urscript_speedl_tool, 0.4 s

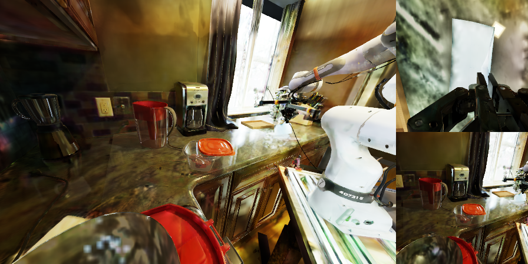R 692 252 919, 2 100 1, 23 1 -97, 9. Camera 363, 1 37 93, 100 -4 0

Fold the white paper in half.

speedl(in_tool([0.001, -0.058, 0.104, 0.00, -0.01, -0.01]), a=5)
rq_move(255)
